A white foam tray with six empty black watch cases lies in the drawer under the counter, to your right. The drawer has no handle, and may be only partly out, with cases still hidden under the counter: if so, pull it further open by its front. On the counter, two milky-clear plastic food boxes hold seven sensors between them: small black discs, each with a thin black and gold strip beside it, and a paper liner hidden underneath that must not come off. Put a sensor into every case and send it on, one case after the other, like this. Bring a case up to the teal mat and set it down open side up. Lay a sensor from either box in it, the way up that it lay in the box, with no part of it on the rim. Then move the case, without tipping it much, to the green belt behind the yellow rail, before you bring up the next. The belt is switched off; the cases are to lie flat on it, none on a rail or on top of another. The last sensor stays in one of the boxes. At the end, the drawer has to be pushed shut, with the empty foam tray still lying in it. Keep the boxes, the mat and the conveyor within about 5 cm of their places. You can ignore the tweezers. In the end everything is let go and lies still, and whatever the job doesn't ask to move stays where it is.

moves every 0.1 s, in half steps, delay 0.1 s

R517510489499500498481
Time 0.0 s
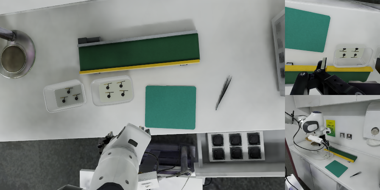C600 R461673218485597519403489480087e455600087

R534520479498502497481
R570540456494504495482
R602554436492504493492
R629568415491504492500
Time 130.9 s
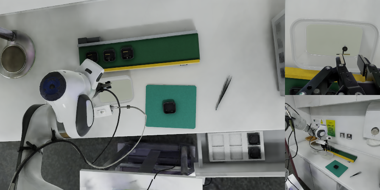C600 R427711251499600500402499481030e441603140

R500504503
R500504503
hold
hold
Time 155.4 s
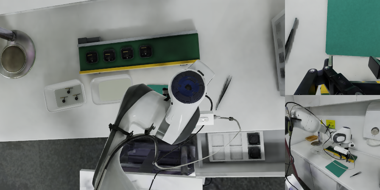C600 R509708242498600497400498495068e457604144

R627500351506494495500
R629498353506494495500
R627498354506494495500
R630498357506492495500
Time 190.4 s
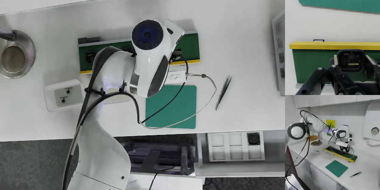C600 R486712281503600498400503492050e453620168

R499544551503500508490
R497524532503500508490
R494508525505500506490
R494500522506500508490
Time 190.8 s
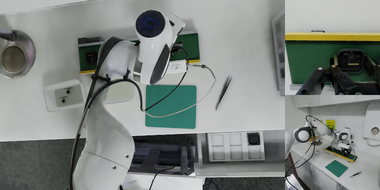C600 R487719285503600497400503492050e454627174

R492500519506500508490
R492500519506500508490
R492500519506500508490
R492500519505500506490
R492500519505500506490
R492500519505500506490
R495500516505500506490
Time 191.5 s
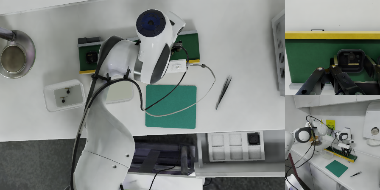C600 R487718286502600498400502493050e454627174

R499502511
R501502507
R501500504
hold
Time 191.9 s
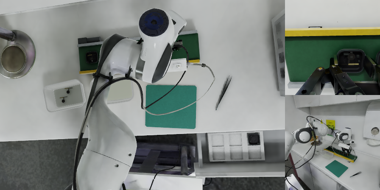C600 R486719287500600499400500494050e455628175

hold
hold
hold
hold
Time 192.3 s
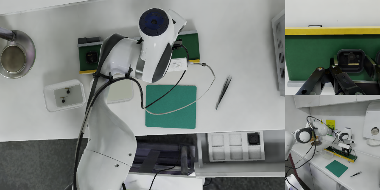C600 R486718288500600499400500492050e455628175

R500504500
R500506500
R500508500500498500514
R500506497500500500513
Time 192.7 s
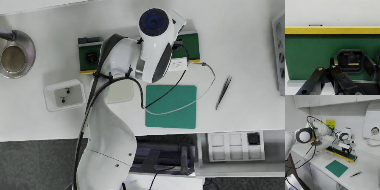C600 R486719288500600500400500492050e455628175

R500504497500500500513
R500502497500500500507
R500480497
R502460496
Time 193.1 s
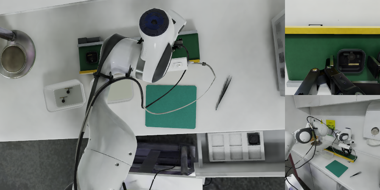C600 R486719288500600500400500492063e455628175

R524436469500500500505
R545416437498500501505
R579428386496500501505
R601448346493500501500
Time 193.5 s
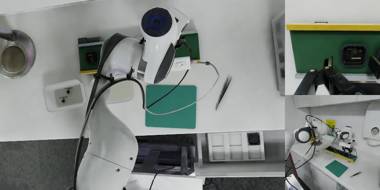C600 R492711287500600503400500492068e457624171

R612472318493500501500
R612488308
R607496308
R603498309
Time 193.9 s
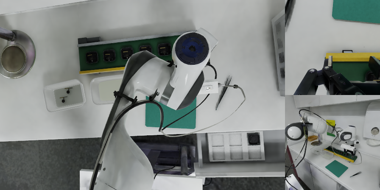C600 R512708265499600500400499492069e461615160

R598498313
R598498316
R597498319
R597498321
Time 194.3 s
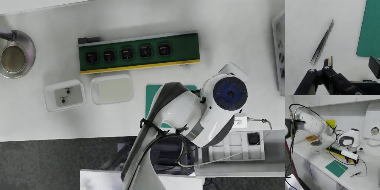C600 R531708241499600500400499493069e464607149

R598498326
R598498329
R601504333
R604512341
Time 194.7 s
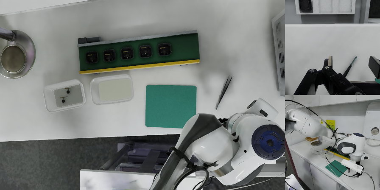C600 R549709218499600500400499493069e468604141

R610534357499500498500
R615554374
R612594419
R611630457
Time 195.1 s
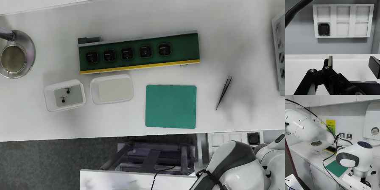C600 R567714198500600501400500493069e473606140

R593664486
R579686504
R553684512
R533674513
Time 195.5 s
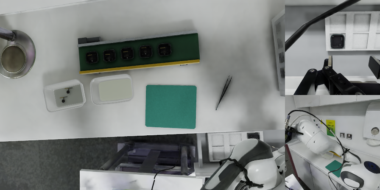C600 R578738195500600501400500493069e483615150

R520642510
R513612507
R511580507
R511558507
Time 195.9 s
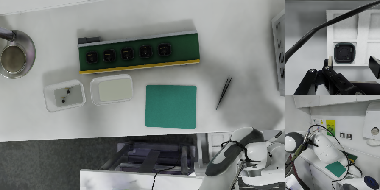C600 R579759195499600499400499493069e490626159

R509540505
R508528504
R506522505
R505520504
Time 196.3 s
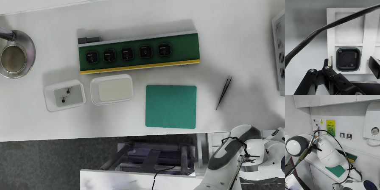C600 R580765196500600499400499493069e492630161

R504514505
R504508505
R504504502
R504500502
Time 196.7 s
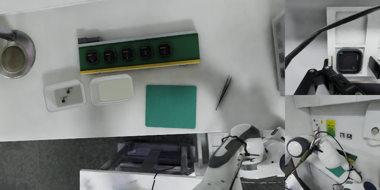C600 R580767196500600499400499493069e493631161

R504500502
hold
hold
hold
hold
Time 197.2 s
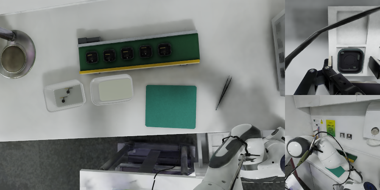C600 R580767196500600500400500493069e493631161

hold
R498500501500500500460
R500500500500500500460
R500500500500500500460
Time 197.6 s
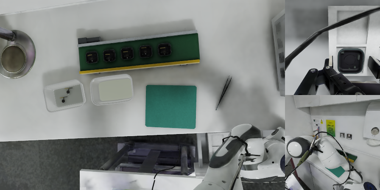C600 R580767196500600500400500493057e493631161

R500500500500500500460
R499500498500500500460
R499502498500500500460
R499480498500500500460
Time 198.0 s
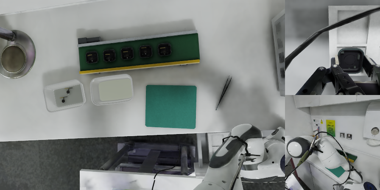C600 R580767196500600500400500493047e493631161

R499460498
R497414500
R495372496
R469330489497492502490
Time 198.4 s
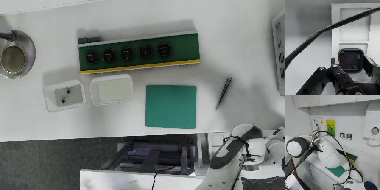C600 R582761198501600501400502492047e491628159

R441304485496486505490
R403302479496478505490
R372310472496472505490
R346328470496464505490
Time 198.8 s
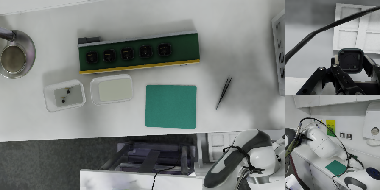C600 R578734199502600502402503481047e483615150

R331342474495458506490
R316370491496446505490
R305394506495434504490
R301434527495424504490
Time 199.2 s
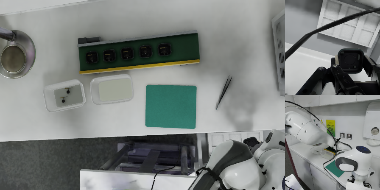C600 R558713202502600501410502457047e470603136

R301462540495418504490
R308484550495416504490
R316496553494416502490
R325500555494416499490
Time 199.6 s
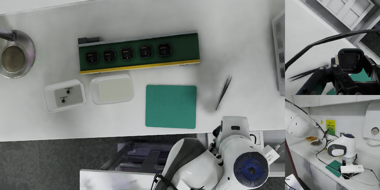C600 R530708215500600502435502424047e462599127

R330500555494414499490
R339506554496416498490
R350512551496418498490
R373534542496426498490
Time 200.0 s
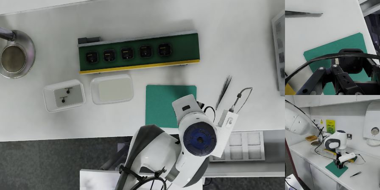C600 R505709227499600501474501404047e458598128

R396556535498434497490
R435578520498450497490
R463594508498464497490
R485582497497478500490
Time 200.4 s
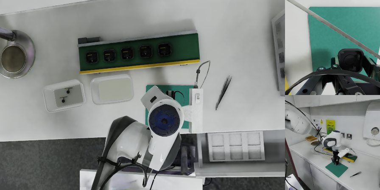C600 R492717233500600501503501400047e456599132

R494566492498488501490
R495540491498494501490
R495522491
R495512491
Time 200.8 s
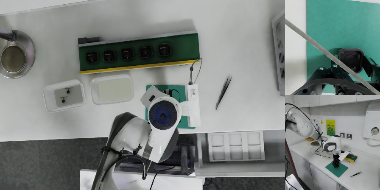C600 R492726234500600500508500400047e456601137

R494508489
R494506489
R494506489
R494506489
R494506489
R494506489
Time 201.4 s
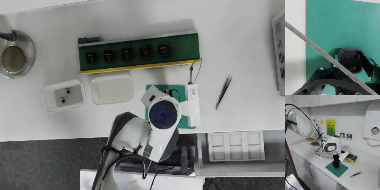C600 R491726233500600500508500400047e456601138

R497502492
R496500495
R498496497
R499494498
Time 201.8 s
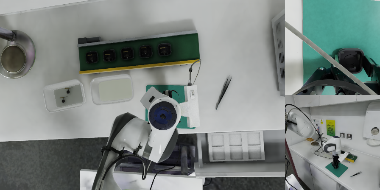C600 R491727233500600499508499400047e456601138

R500494497
R500494497
R499494498
R499496498
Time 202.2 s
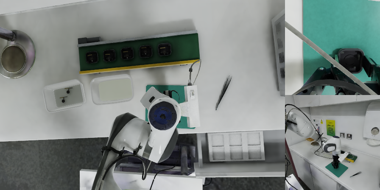C600 R491727233500600500508500400047e456601137

hold
hold
hold
hold
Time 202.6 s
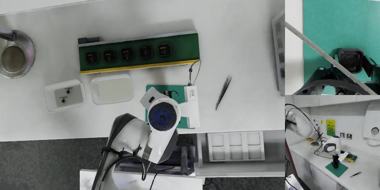C600 R491727232500600500508500400047e456601137

hold
R500504500
R500506500
R500506500500500500518
R500506500500500500518
R501504502500500500518
R501504504500500500512
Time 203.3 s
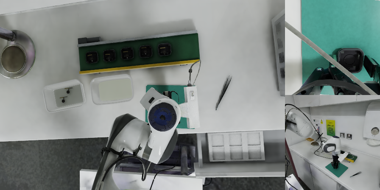C600 R491727232500600499508499400061e456601137

R501482504
R501462504
R486422505500506500500
R471386505500512500500
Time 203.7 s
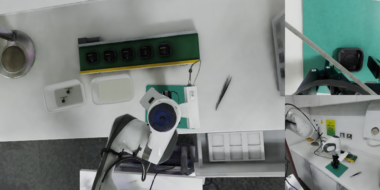C600 R490724233500600501508501400065e456600134

R421382508497534500466
R379394513496554498466
R341434514495568496468
R327470515492576496478
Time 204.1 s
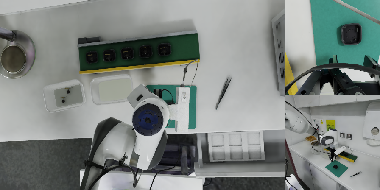C600 R475709236497600503488503401044e453598127

R325496516491580495487
R330508515491582495500
R332512518491584495500
R333512523492584493500
